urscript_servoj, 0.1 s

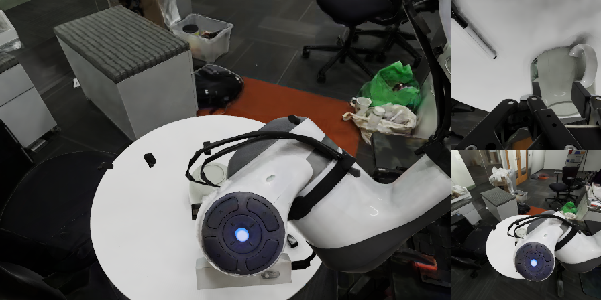R joints 36 25 -13 -122 -42 132 130, 537 108 114, 15 -57 -81, 96 28 -1, 40. Camera 468 417 610, 17 -67 -72, -97 -23 -2
servoj([0.6370, 0.4381, -0.2333, -2.1292, -0.7360, 2.3054, 2.2604])
rq_move(140)

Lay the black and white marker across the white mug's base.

servoj([0.5253, 0.2544, -0.2204, -2.3823, -0.7225, 2.5524, 2.0726])
